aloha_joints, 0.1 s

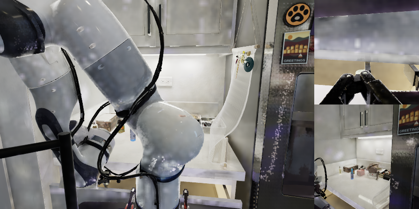R joints -66 -35 129 -164 -5 190 79, 279 247 -82, 42 -12 -90, 13 99 -7, 56. Camera -408 3 414, 98 0 -21, 0 -100 0
[-1.144, -0.615, 2.246, -2.864, -0.086, 3.309, 1.381, 0.64]

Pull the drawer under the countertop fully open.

[-1.094, -0.601, 2.239, -2.897, -0.073, 3.279, 1.388, 0.64]
